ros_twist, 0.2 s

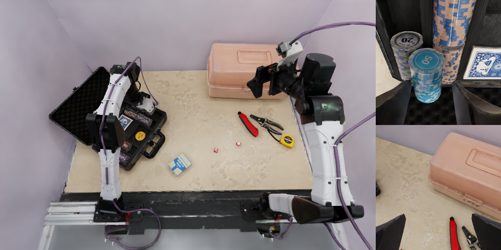R 374 -240 394, 85 39 -37, 42 -91 0, 90. L 475 280 97, -1 0 -100, -87 49 1, 56. Camera -83 7 925, 47 0 -88, -1 -100 -1

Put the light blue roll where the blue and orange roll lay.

right_twist: {linear: {x: 0.000, y: 0.000, z: 0.000}, angular: {x: 0.00, y: 0.00, z: 0.00}}
right_gripper: {position: 0.090}
left_twist: {linear: {x: -0.001, y: 0.000, z: 0.003}, angular: {x: 0.00, y: 0.02, z: 0.00}}
left_gripper: {position: 0.056}
